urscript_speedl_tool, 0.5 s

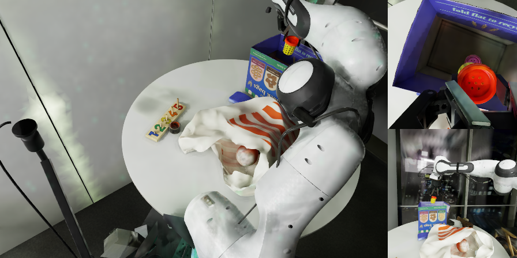R 365 574 929, 9 98 20, 85 3 -53, 50. Camera 868, 1 75 66, 100 -2 0

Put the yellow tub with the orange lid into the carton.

speedl(in_tool([0.004, 0.002, 0.188, -0.01, -0.05, 0.00]), a=5)
rq_move(225)
